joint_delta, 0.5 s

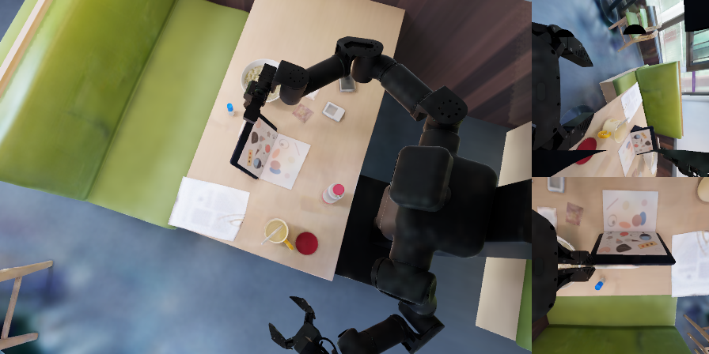R joints -76 -41 74 -89 15 50 84, 601 -228 170, 21 -1 -98, 98 -4 21, 5. L joints 34 9 61 -134 6 37 -74, 272 450 140, 76 -30 -57, -38 -92 -2, 108. Camera 382 257 1290, 7 -21 -98, -95 -31 0

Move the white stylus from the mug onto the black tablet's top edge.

R485489501477501510519495
